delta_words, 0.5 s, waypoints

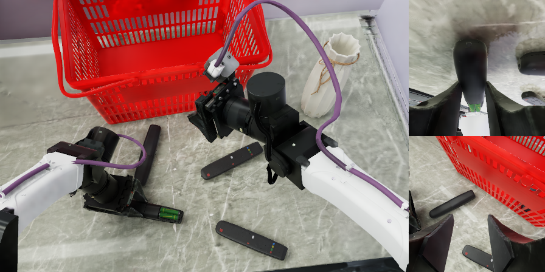R -12 644 379, -74 34 58, 64 7 77, 46. L -154 842 236, 22 97 -5, 25 0 97, 33. Camera 870, 0 90 44, 100 0 0

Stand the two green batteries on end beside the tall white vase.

R left 45 down 118 near 161 tipaway 9 ccw 25 tipleft 9 close 1 L right 0 tipaway 0 close 33
